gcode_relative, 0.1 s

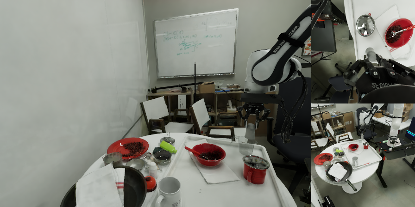R 402 -254 203, 2 -2 -100, 99 10 2, 32. Camera 394 549 512, 55 -80 -24, -83 -55 -7

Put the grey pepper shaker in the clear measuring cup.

G91 G1 X1.1 Y-11.8 Z-6.4 A0.0 B0.0 C0.0 S0.3
